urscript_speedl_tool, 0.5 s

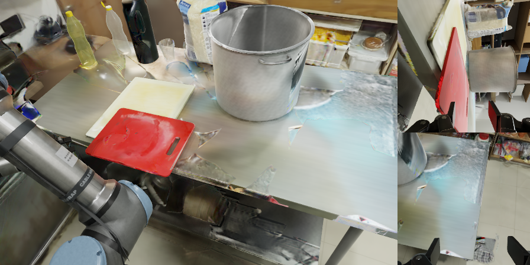R 486 354 392, 9 88 47, 98 0 -19, 88. L -519 695 649, 86 15 48, 17 -99 1, 48. Camera 773, -7 72 69, 100 9 0

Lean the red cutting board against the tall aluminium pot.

speedl(in_tool([0.000, 0.000, 0.000, 0.00, 0.00, 0.00]), a=5) # right
rq_move(0) # right
speedl(in_tool([-0.005, -0.013, -0.004, -0.04, 0.05, -0.02]), a=5) # left
rq_move(114) # left
